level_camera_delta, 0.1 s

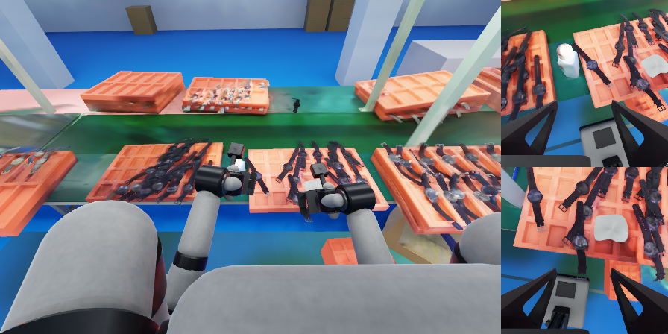R 200 560 386, -8 83 54, 99 0 15, 89. L -48 512 438, 16 75 64, 97 0 -25, 89. Base. Camera 683, -1 72 70, 100 2 0

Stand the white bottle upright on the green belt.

R500500500500500500500 L500500500500500500500 B510501501
